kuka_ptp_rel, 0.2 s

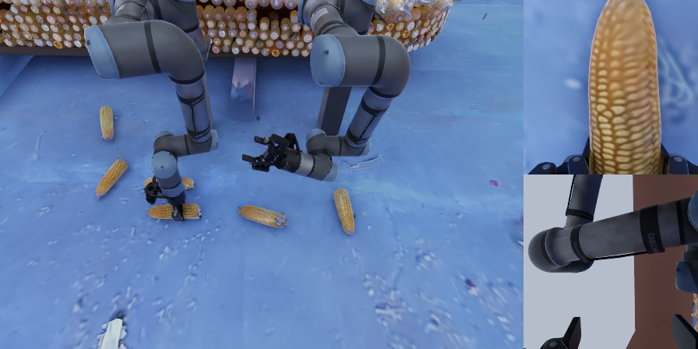R joints -269 -173 -109 7 -26 185, -457 61 367, -5 90 43, -2 43 -90, 87. L joints 104 -170 -109 8 90 102, -479 327 12, 0 0 -100, 100 3 0, 57. Camera -1083 25 1047, 61 -1 -79, 0 -100 1

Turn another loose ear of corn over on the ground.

L: PTP_REL {A1 0.01, A2 1.56, A3 -1.22, A4 -0.35, A5 0.00, A6 0.01}
L: GRIP(16.7)
